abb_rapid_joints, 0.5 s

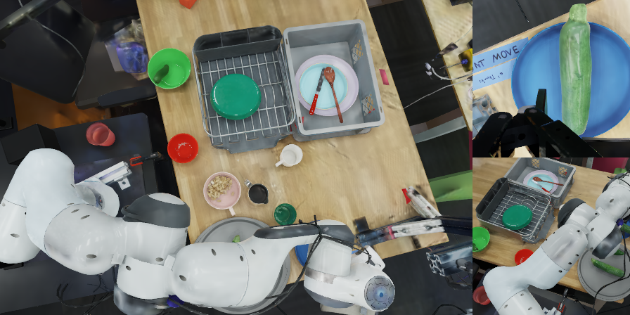R joints -30 57 9 -66 -8 123 -92, 700 -311 127, 0 0 -100, -94 33 1, 75. Camera 442 -86 1114, 3 15 -99, 98 -18 0
MoveAbsJ [-29.6,57.0,8.7,-65.9,-7.9,123.1,-91.9], vmax, fine, tool0;
g_MoveTo 75.5;

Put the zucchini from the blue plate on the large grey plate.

MoveAbsJ [-28.7,62.8,8.4,-63.6,-8.8,126.6,-94.1], vmax, fine, tool0;
g_MoveTo 75.8;
